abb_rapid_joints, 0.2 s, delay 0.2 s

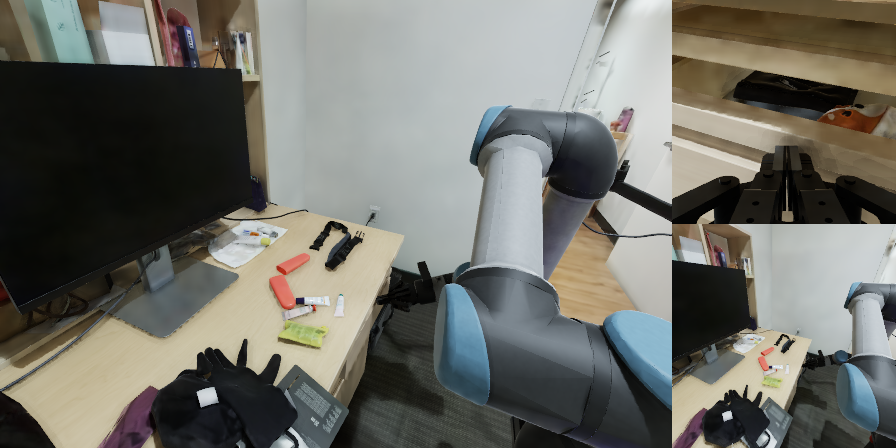R joints -269 -23 101 -125 -28 -137, 461 355 -115, -33 88 -35, 93 36 0, 1. Camera -303 222 533, 82 33 -46, 40 -92 6
MoveAbsJ [-269.5,-23.1,101.3,-125.4,-28.4,-136.7], vmax, fine, tool0;
g_MoveTo 1.2;

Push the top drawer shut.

MoveAbsJ [-265.4,-19.8,97.1,-122.6,-21.4,-136.9], vmax, fine, tool0;
g_MoveTo 0.0;
